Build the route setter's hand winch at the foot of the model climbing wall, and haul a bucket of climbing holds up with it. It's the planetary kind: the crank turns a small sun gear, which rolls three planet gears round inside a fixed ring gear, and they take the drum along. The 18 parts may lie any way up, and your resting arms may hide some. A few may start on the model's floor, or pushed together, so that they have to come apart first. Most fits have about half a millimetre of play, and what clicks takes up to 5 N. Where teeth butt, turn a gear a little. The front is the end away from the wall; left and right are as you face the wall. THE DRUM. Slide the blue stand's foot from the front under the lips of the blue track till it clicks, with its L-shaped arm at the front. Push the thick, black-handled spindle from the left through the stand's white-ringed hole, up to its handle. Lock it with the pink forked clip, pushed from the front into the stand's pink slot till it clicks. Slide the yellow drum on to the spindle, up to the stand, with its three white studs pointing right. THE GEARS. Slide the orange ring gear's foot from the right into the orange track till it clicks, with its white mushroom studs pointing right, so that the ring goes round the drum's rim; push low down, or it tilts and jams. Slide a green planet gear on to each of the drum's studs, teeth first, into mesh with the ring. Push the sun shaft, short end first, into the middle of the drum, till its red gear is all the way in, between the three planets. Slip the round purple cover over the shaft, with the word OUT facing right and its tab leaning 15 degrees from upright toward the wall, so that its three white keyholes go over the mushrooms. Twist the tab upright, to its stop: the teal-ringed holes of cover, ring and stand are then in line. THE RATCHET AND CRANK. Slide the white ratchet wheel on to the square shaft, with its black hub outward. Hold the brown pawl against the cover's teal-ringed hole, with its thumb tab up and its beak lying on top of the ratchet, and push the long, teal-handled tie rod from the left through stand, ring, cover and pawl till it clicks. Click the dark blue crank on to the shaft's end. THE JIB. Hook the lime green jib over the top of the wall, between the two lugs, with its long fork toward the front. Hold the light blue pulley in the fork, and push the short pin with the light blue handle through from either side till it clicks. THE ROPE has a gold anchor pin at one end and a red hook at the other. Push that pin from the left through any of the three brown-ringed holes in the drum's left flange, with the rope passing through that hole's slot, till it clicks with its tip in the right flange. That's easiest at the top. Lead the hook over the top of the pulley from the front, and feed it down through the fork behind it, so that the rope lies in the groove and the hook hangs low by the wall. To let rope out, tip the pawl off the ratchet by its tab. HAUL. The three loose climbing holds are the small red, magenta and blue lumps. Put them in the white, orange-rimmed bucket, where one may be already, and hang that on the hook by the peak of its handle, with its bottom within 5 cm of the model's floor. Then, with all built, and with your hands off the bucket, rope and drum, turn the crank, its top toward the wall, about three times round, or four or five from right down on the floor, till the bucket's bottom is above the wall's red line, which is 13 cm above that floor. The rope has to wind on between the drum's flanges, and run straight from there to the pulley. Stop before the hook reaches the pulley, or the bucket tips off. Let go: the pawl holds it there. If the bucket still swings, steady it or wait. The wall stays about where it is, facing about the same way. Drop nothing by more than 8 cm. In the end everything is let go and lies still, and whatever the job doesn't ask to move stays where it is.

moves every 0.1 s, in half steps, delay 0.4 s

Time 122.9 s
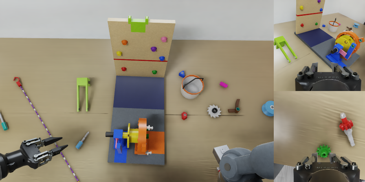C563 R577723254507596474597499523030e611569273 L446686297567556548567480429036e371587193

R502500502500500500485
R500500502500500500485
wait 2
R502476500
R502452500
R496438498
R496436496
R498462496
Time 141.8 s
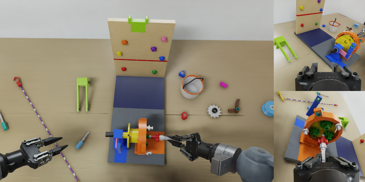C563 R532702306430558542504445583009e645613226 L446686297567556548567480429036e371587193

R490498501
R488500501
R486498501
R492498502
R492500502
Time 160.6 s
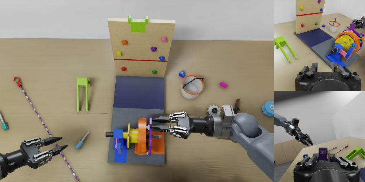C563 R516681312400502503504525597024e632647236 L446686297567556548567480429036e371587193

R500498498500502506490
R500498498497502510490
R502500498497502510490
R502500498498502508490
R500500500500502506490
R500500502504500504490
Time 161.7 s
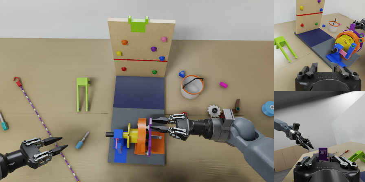C563 R516681312400493505503526597024e631651235 L446686297567556548567480429036e371587193

hold
R500498494506500502490
R501498490514500501490
R498500492512500499490
R498498492512500499490
R499498488514500499490
R500498492510500499490
R501500490510500499490
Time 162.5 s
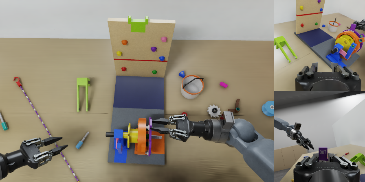C563 R516681311400492505503520598024e631651234 L446686297567556548567480429036e371587193

R501500488514500499490
R500500492510500501490
R500500492510500499490
R499500490514500499490
R499500490510500499490
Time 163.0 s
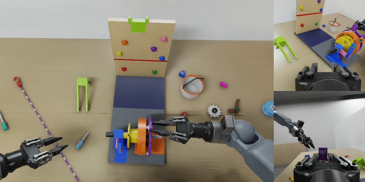C563 R516680308400492504503508600024e631651233 L446686297567556548567480429036e371587193

R501500490510500499490
R501500488514500499490e497510484
R499500490512500499490e495514484
R496500492
R496500492
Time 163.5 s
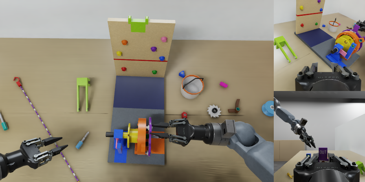C563 R516680306400492504504499600024e632651232 L446686297567556548567480429036e371587193

R496500492
R496500492
R496500492
R496500492
R496500492
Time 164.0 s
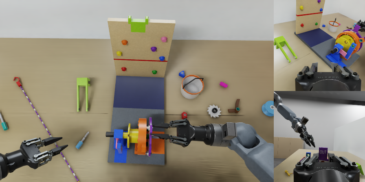C563 R516680306400492504505493600024e631652230 L446686297567556548567480429036e371587193

R496500492
R496500492500498500516
R496500492500498500516
R496500492500498500514
R500502498500500500505
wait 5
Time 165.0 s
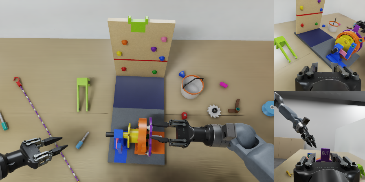C563 R516680305400492503504493600038e631652230 L446686297567556548567480429036e371587193

R514502503
R528504506
R550506507
R564506506
R575518521497504482500e519476479
R578526535494508466500e525460481
R585526547493512455500
R585532547489510449500
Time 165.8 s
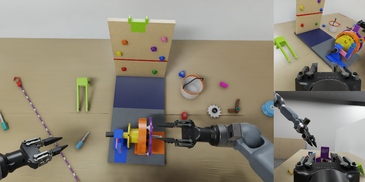C563 R522681305400492502503493600039e633650229 L446686297567556548567480429036e371587193

R585526551491510447500
R585526553491510447500
R585528551491510447500
R585528551491510447500
R585526551491510447500
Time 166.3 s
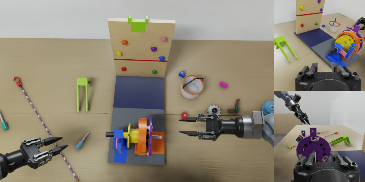C563 R544690314405529509509500600039e639638226 L446686297567556548567480429036e371587193

R585526553491510447500e490506537
R585528555491510447500e485512547
R583526555491512449500
R585526555491512449500
R583528555489510449500
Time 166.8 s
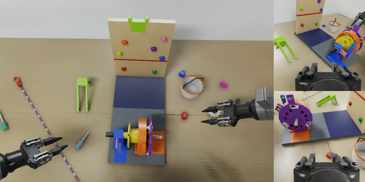C563 R568700326432573511519503598039e640630232 L446686297567556548567480429036e371587193

R544512533494506472500
R509498515500502494500
R506496502
hold
hold
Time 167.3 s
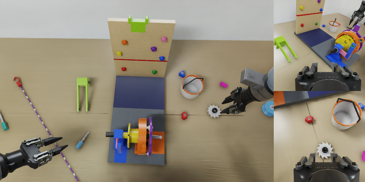C563 R589709339473596508529500596039e636632246 L446686297567556548567480429036e371587193

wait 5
R492524504
R486550505
R482560499
R488552499
R492542502
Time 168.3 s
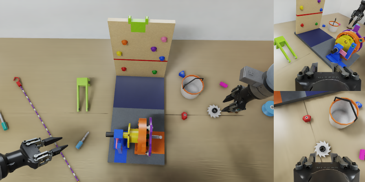C563 R590709340475596508529499596039e635632247 L446686297567556548567480429036e371587193

R492538500e493502510
R494524498e498496506
R498508498
R500500502500500500461
R498500500500500500461
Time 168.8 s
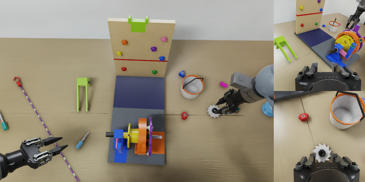C563 R587721341474596508529499596039e633636249 L446686297567556548567480429036e371587193

R498500500500500500473
R498500498500500500480
R498500498500500500480
R498500498500500500480
hold
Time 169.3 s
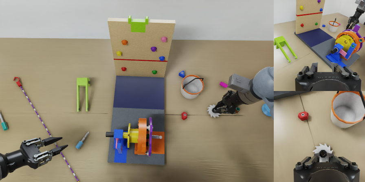C563 R586722341475596508530500596020e632636250 L446686297567556548567480429036e371587193

hold
R500476500
R500452500
R500434506
R500434504
R500460504
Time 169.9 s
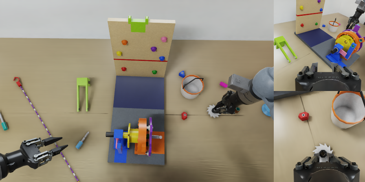C563 R586722340475597508530500596020e633635250 L446686297567556548567480429036e371587193

R500486504
hold
hold
R477496483483514513490
R456492467468530528490
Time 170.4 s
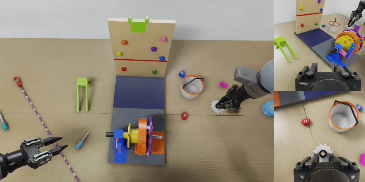C563 R586710341475596508530500595020e634632249 L446686297567556548567480429036e371587193

R456490471468534532490
R466496472470534528490
R466498472472530526490e519404519
R482496473471530520490
R480496473469532522490
R468496470468534528490
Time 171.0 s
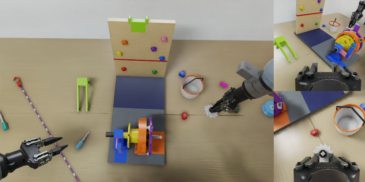C563 R576708335456590496544525586020e633632251 L446686297567556548567480429036e371587193

R466496468466536530490
R462496466462538530490e500466506
R460496464462538530490
R458498461464536532490
R454496457464536534490
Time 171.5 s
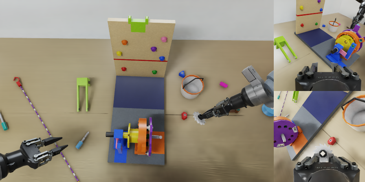C563 R565706326431572489554561558020e636615254 L446686297567556548567480429036e371587193

R453500455462536532490
R451498455462536532490
R449496455462536534490
R451498455464534534490e505510484
R453498455466532532490e502508492
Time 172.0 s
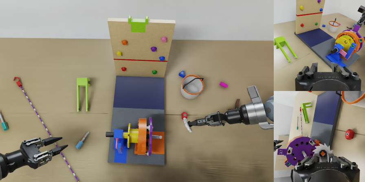C563 R553703318410543498543589514020e637612253 L446686297567556548567480429036e371587193

R456496459470528528490
R460496464472526526490
R477500477483514515490
R491502487494502504490
hold
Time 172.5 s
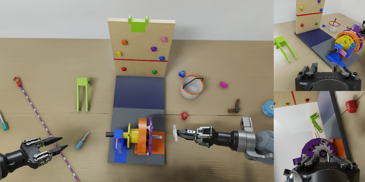C563 R541701309403517519511596474020e639615248 L446686297567556548567480429036e371587193

hold
hold
hold
hold
hold
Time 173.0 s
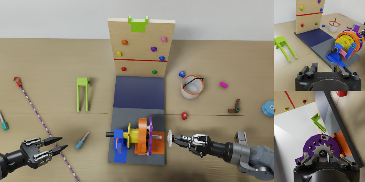C563 R537701305404511526501593464020e639617247 L446686297567556548567480429036e371587193

hold
R496500502502504502490
R490502501502506502490
R480504497
R472502496
R480502499
R492502498
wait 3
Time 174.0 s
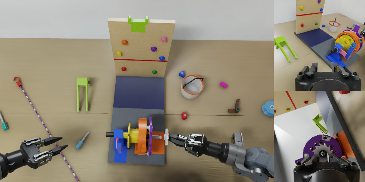C563 R533701306405510529499594465020e638618247 L446686297567556548567480429036e371587193

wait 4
R498502500502500498490
R498504500504500496490
R492502498
R490500499
R488498501
R490498501
R488498501
